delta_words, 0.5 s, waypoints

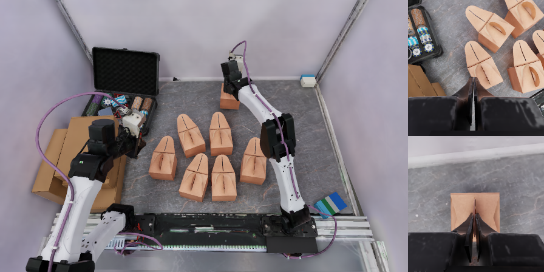R 109 824 733, 8 62 78, 99 1 -11, 4. L -230 713 383, 42 59 69, 86 0 -51, 0. Camera 952, -2 87 50, 100 2 0

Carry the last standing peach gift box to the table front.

R right 1 up 29 near 2 tipnear 1 ccw 1 tipright 1 close 4 L right 0
